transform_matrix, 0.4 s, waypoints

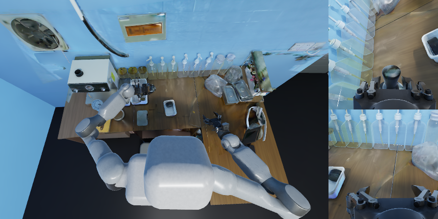R 416 -340 213, 79 21 -58, 25 -97 0, 89. L 647 99 179, 45 -58 -68, -85 -4 -53, 48. Camera 44 -6 1276, 35 1 -94, 1 -100 0
right matrix: 0.560 0.254 0.789 0.416 0.144 -0.967 0.209 -0.340 0.816 -0.004 -0.578 0.213; gripper: 0.089
left matrix: -0.276 -0.848 0.452 0.647 -0.813 -0.044 -0.581 0.099 0.512 -0.528 -0.677 0.179; gripper: 0.048

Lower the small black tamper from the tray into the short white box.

left matrix: -0.680 -0.664 0.311 0.576 -0.725 0.550 -0.414 0.025 0.104 -0.507 -0.856 0.159; gripper: 0.003
